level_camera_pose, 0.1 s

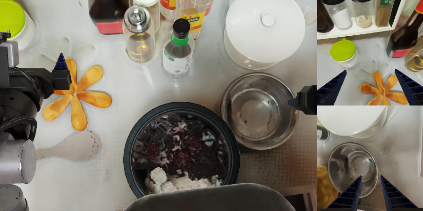R 300 841 168, -27 93 24, 96 25 9, 43. L -249 782 248, 2 58 82, 100 -1 -2, 103. Camera 956, 0 98 19, 100 0 0
R575710292473593524596525509043 L438696312502558582600499498103

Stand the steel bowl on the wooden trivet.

R575711292473593524596525509042
